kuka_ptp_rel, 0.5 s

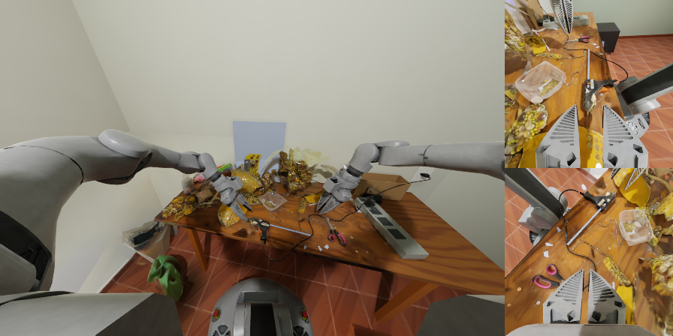R joints 24 -67 -114 -84 16 12 62, 386 -303 83, 5 30 -95, 93 34 16, 13. L joints -21 30 133 -57 -60 -19 -61, 386 66 59, -17 -58 -80, -96 28 0, 59. Base. Camera -121 26 623, 87 2 -50, 1 -100 -1

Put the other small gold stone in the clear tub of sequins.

R: PTP_REL {A1 3.51, A2 -2.07, A3 -4.76, A4 -9.07, A5 -12.10, A6 -12.56, A7 3.74}
R: GRIP(15.2)
L: GRIP(60.1)
